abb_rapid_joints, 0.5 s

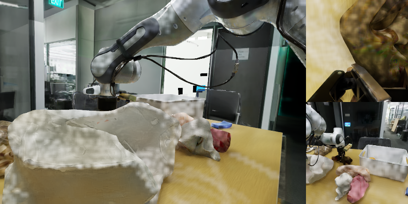R joints 3 34 6 -91 -6 126 -83, 691 92 13, 0 0 -100, -100 -6 0, 53. Camera 74 472 254, 69 -71 -12, -71 -70 6
MoveAbsJ [2.6,34.5,6.1,-90.8,-5.5,126.0,-82.6], vmax, fine, tool0;
g_MoveTo 52.6;

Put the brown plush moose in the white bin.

MoveAbsJ [2.7,28.0,6.5,-84.7,-4.4,113.4,-83.2], vmax, fine, tool0;
g_MoveTo 12.0;
